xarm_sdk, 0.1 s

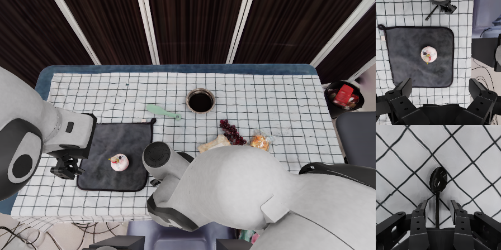R 324 55 19, 1 1 -100, -75 66 0, 34. L 325 252 309, -2 0 -100, -100 1 2, 85. Camera 191 -25 842, 39 1 -92, 3 -100 1
right.set_servo_cartesian([324.2, 55.5, 19.2, -179.9, 0.7, -131.6])
right.set_gripper_position(340)
left.set_servo_cartesian([325.4, 252.3, 308.8, 179.1, 0.1, -90.5])
left.set_gripper_position(849)

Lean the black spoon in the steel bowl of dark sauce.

right.set_servo_cartesian([324.5, 54.3, 19.3, -179.9, 0.7, -131.6])
right.set_gripper_position(1)
